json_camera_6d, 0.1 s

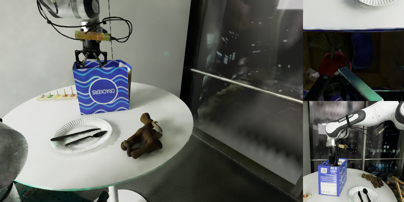R -287 -140 810, -7 94 32, -95 4 -32, 70. Camera 435, 4 -90 -44
{"arm": {"position": [-0.287, -0.140, 0.810], "rotation": [0.315, 0.327, -0.891, -0.946, 0.037, -0.321], "gripper": 0.070}}

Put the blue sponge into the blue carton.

{"arm": {"position": [-0.282, -0.201, 0.756], "rotation": [0.320, 0.402, -0.858, -0.946, 0.087, -0.312], "gripper": 0.072}}
